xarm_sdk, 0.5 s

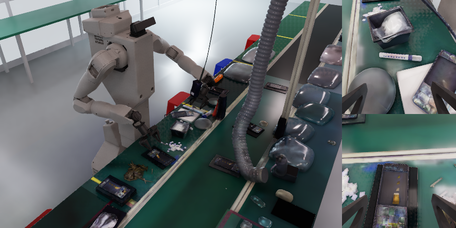R 350 -217 111, 74 -4 -67, -6 -100 -1, 89. L 352 291 125, -10 -76 -64, -98 19 -7, 89. Camera 1213 -1355 1318, -45 69 -56, 84 55 0
right.set_servo_cartesian([349.8, -217.0, 111.4, -179.2, -47.8, -4.2])
right.set_gripper_position(845)
left.set_servo_cartesian([351.6, 291.3, 125.1, -173.4, -49.9, -105.9])
left.set_gripper_position(843)

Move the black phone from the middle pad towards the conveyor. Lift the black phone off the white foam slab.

right.set_servo_cartesian([331.8, -209.4, 103.9, -179.9, -43.5, -4.6])
right.set_gripper_position(844)
left.set_servo_cartesian([313.9, 308.5, 116.6, -175.9, -42.5, -124.5])
left.set_gripper_position(842)
